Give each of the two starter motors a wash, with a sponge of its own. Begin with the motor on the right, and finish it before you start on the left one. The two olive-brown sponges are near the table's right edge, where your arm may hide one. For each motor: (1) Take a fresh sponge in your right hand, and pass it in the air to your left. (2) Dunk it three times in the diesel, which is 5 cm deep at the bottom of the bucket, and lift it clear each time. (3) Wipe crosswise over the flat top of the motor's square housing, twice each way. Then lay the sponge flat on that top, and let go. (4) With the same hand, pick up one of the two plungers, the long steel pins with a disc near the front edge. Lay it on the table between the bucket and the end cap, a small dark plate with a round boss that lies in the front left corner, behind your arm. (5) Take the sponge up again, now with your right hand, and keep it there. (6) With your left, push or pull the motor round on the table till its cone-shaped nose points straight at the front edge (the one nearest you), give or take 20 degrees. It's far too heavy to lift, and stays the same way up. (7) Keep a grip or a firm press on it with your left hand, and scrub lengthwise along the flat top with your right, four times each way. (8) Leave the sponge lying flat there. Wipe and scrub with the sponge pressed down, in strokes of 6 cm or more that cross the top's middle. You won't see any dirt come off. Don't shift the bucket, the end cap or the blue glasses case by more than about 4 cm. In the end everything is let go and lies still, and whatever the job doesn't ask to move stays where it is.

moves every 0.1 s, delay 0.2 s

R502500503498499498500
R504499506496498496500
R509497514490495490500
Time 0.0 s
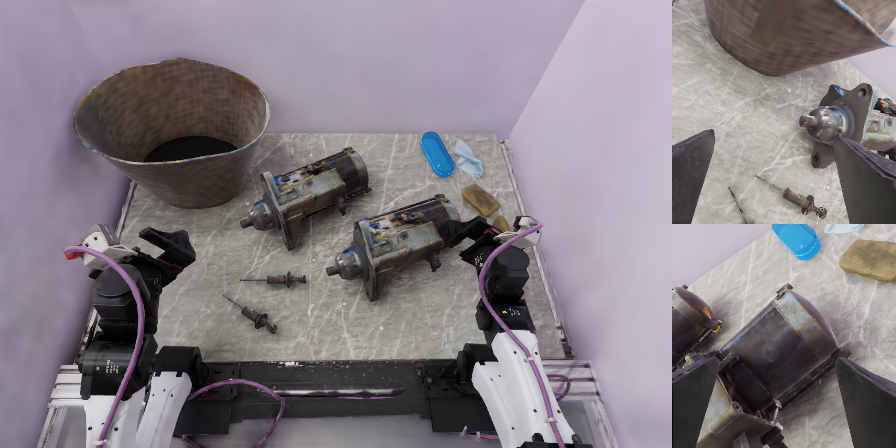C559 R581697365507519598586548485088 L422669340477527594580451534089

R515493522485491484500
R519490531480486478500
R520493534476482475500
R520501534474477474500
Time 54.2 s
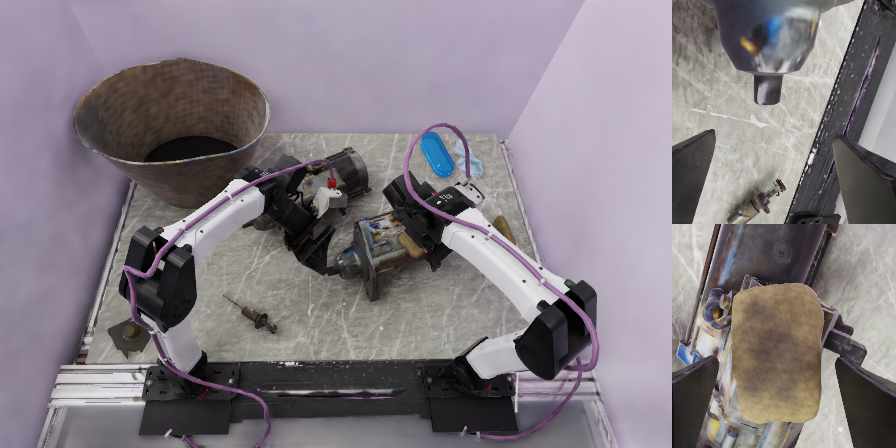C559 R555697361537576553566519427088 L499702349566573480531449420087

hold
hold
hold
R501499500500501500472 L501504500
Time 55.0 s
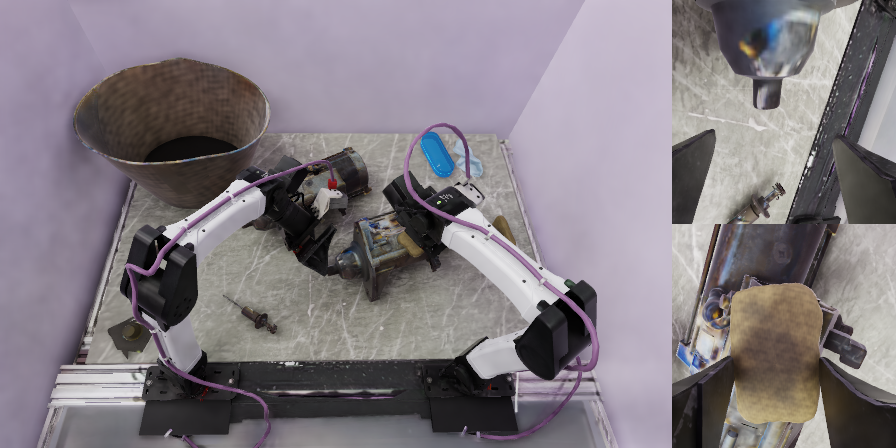C559 R555697361537576553566519427059 L500703349566572479530448420086

R500499500500500500483 L523523498501501500490
R500499500500500500483 L520516500502500500486
R500499500500500500483 L517512501503500500492
R499492499 L512508502503499500491
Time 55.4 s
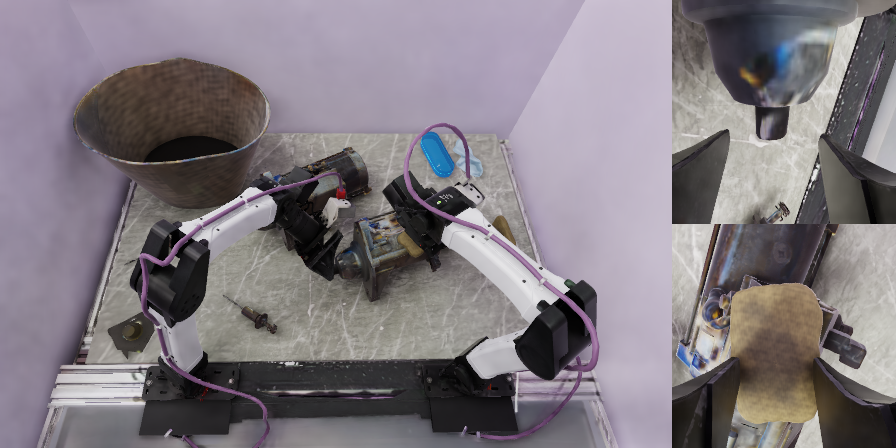C559 R555697361537576553566519427052 L505711347566571476529447421064

R498485497 L509507502
R496472495501497500490 L505505502502499501495
R495461495501495500490 L503504502
R499465499501487500490 L502503501
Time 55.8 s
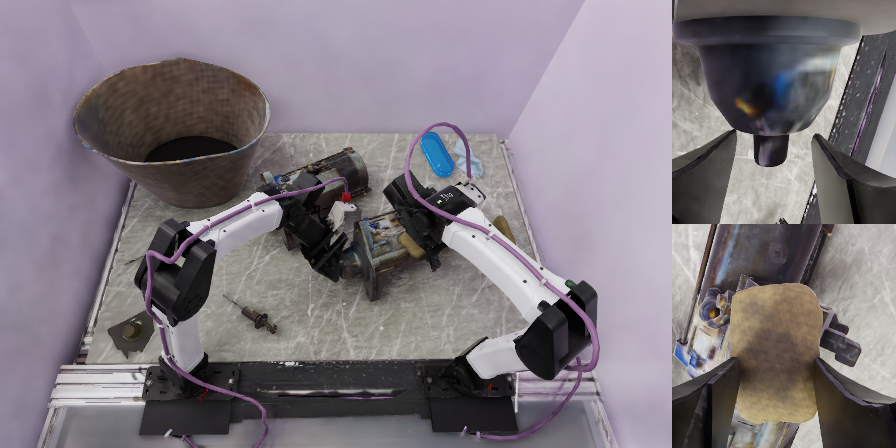C559 R556695360537576553565519427052 L508713347567570477529447420056

R505473502500479499490 L502503501
R513487508499469498490 L502503500
R515495517500461499490 L501503501502500502500
R513502524501455499490 L500503501
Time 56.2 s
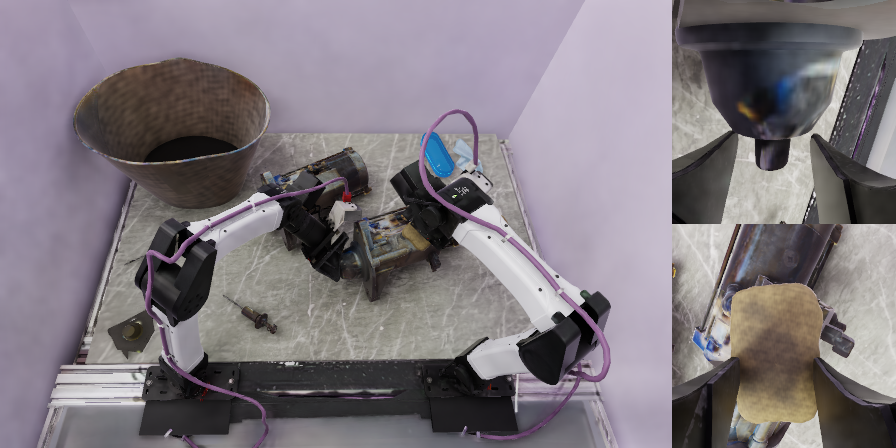C559 R558685359530576558574520435052 L509713347567570477529447420054

R507503530502449500490 L499502502
R502501534504446501490 L499501502
R501498536506444501490
R500497535507443502490
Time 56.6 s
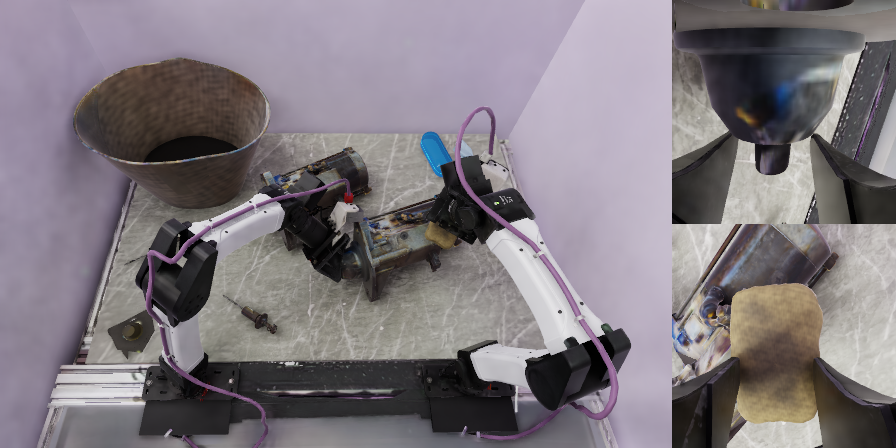C559 R567687362514579560588517456052 L509714347566572478529448419054

R500498535508442502490
R499498534508445502490
R497491533510448503490
R494486528512457503490
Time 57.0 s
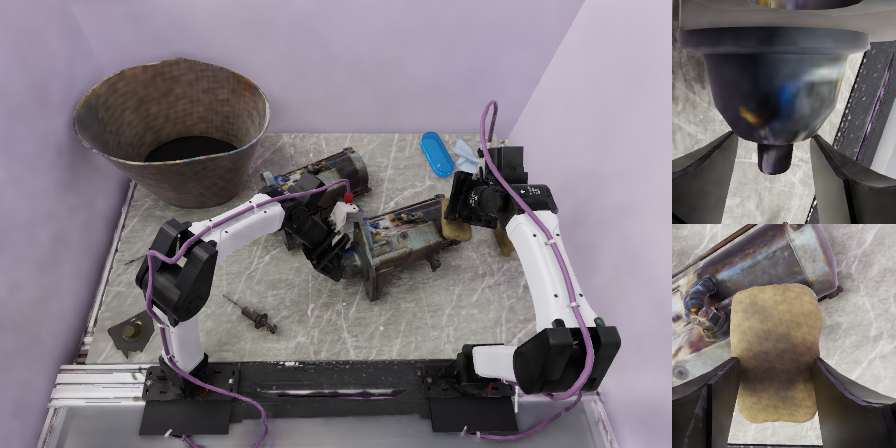C559 R574691368488581557598518494052 L509714347566572479530449419054

R491486520511466503490
R489490511508476503490 L500499500500500500460
R488491507507483503490 L500499499500500500460
R490491508506488504490 L500500500500500500460
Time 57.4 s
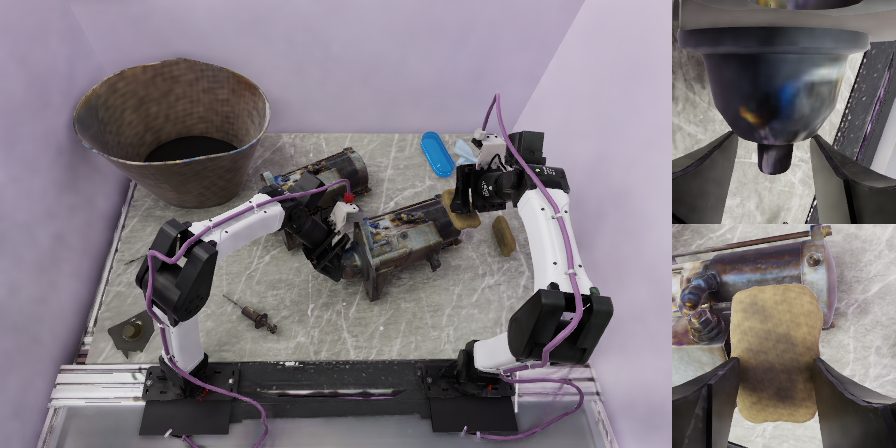C559 R577690374468579552594519529052 L509714347566572479530449419044

R491491508505491504490 L500500500500500500479
R492491509505493504490 L500500500500500500480
R492492509505494504490 L500500500500500500479
R493493508505495503490
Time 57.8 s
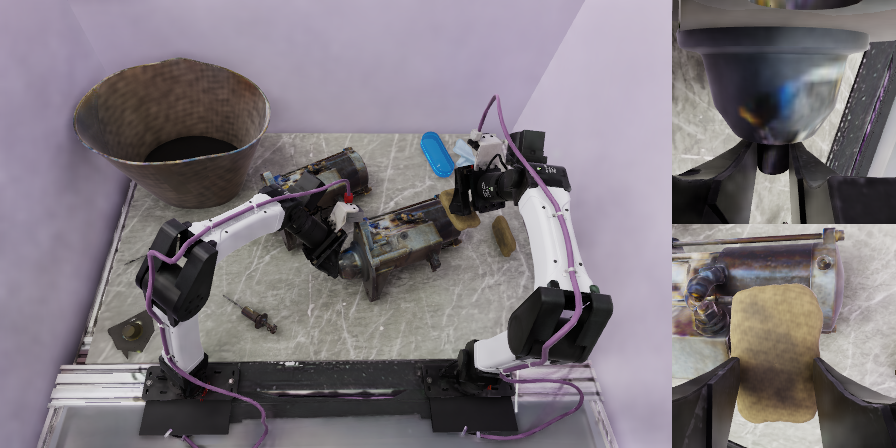C559 R576690374464578551592519535052 L509714347566572479530449419022

R495495506504497502490
R498495506503498501490
R499496506
R500497505
